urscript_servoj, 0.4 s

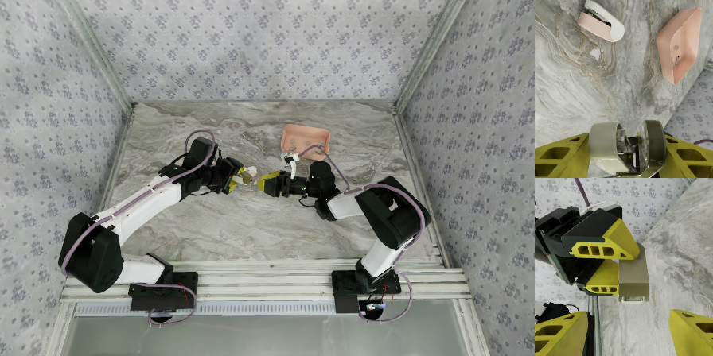R joints 31 97 30 60 -45 41, 272 4 166, 22 97 -9, 67 -22 -71, 56. L joints -31 77 52 -23 16 -83, 294 83 161, 42 -55 -72, 57 -46 69, 42. Camera -172 -6 948, 50 0 -86, -1 -100 0
servoj([0.5487, 1.6857, 0.5281, 1.0426, -0.7906, 0.7172]) # right
rq_move(101) # right
servoj([-0.5432, 1.3467, 0.9058, -0.3975, 0.2810, -1.4505]) # left
rq_move(140) # left

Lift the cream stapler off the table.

servoj([0.6339, 1.8113, 0.5953, 1.1399, -0.6771, 0.7432]) # right
rq_move(103) # right
rq_move(148) # left
